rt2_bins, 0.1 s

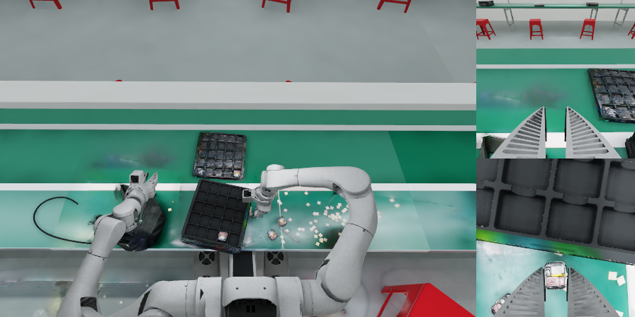R 424 -75 41, 1 9 -100, 100 -5 0, 36. L 545 414 195, 82 -1 -58, -1 -100 0, 30. Camera -94 34 1341, 54 -1 -84, -1 -100 1

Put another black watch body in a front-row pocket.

0 128 128 128 128 128 128 188 128 128 128 128 128 128 189
